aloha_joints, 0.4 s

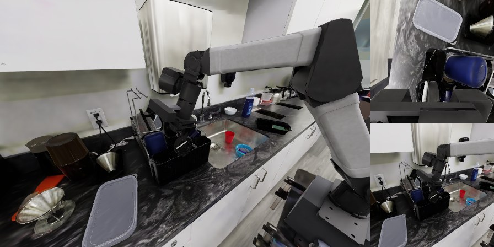R joints 36 128 121 -66 -10 -63, 400 276 372, 13 31 -94, 97 15 18, 22. Camera 84 463 620, 75 -47 -47, -53 -84 -1
[0.623, 2.235, 2.118, -1.158, -0.176, -1.107, 0.29]

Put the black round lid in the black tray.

[0.621, 2.226, 2.113, -1.154, -0.186, -1.105, 0.30]
